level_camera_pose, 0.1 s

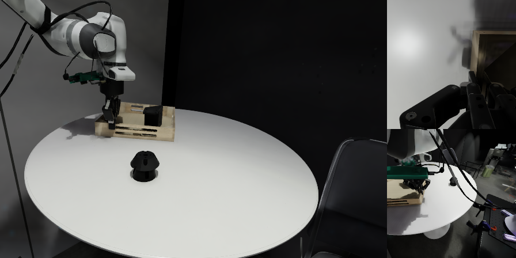R -255 276 667, -1 100 0, -8 0 100, 10. Camera 319, 4 36 93, 99 -12 0
R436569417499600500492500600010

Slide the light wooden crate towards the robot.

R429566401500600500493500600000
